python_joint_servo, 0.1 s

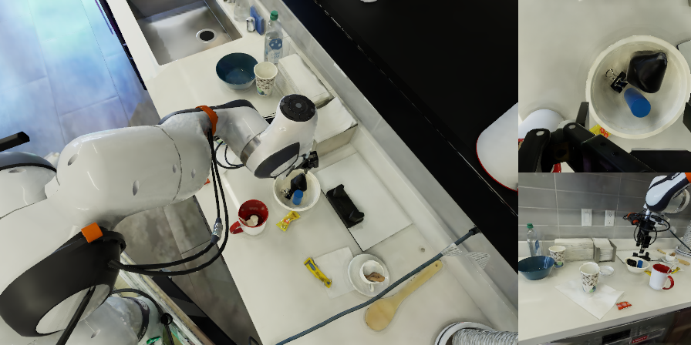R joints 5 8 -13 -122 4 136 121, 582 -76 147, 10 2 -99, 76 -65 6, 84. Camera 224 -262 927, 34 29 -89, 65 -76 0
arm.servo_j([0.084, 0.146, -0.227, -2.137, 0.070, 2.379, 2.108])
arm.gripper.move(0.084)

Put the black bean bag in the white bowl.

arm.servo_j([0.092, 0.130, -0.236, -2.146, 0.022, 2.353, 2.156])
